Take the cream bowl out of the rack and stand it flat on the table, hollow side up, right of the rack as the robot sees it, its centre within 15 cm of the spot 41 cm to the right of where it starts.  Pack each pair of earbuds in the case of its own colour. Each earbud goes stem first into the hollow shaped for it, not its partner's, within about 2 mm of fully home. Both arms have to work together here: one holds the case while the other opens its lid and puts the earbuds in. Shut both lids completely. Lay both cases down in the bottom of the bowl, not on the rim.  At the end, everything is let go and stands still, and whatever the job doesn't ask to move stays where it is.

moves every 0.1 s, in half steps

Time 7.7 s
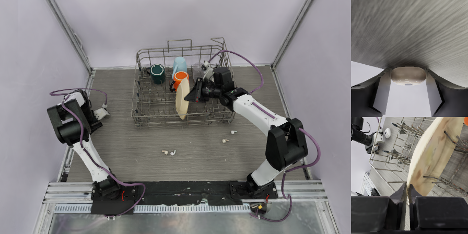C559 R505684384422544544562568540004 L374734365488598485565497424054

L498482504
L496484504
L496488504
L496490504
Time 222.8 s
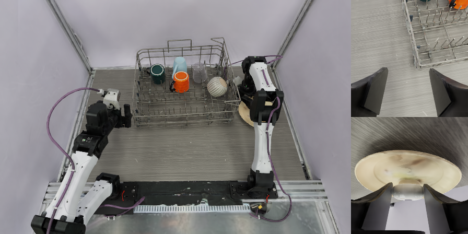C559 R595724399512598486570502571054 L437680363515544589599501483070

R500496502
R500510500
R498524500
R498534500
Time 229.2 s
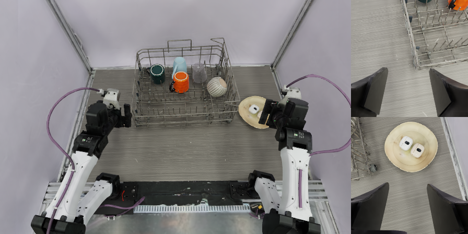C559 R593680356518556581598500478067 L437679363515543589599501483070

R502496498
hold
hold
hold
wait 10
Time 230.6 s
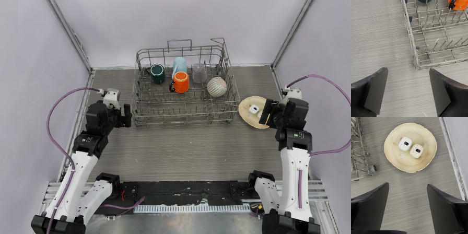C559 R593679356519556581597500477067 L437679363515543589599501483070

hold
hold
hold
hold
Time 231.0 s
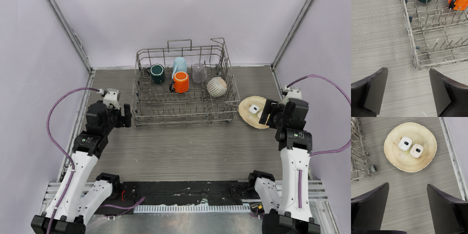C559 R593680356519556581597500477067 L437679363515543589599501483070

done
